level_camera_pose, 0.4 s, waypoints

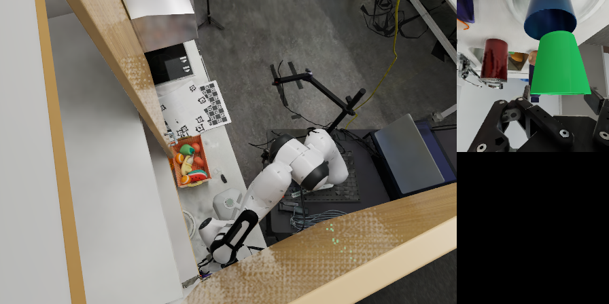R 67 1294 -154, 47 50 -72, 84 0 55, 81. Camera 1474, 0 94 33, 100 0 0
R517824212547550428584500555081

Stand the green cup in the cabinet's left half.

R505794226520550416597500522042
